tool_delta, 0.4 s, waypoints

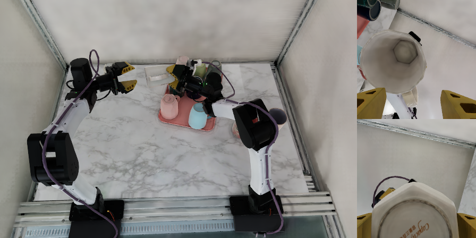R -32 716 618, -93 -17 34, -9 96 25, 72. L -160 678 580, 87 15 47, -6 -92 39, 48. Camera 967, 1 87 50, 100 -1 0

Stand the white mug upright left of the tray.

R504475502507501494459 L500501499499500501499
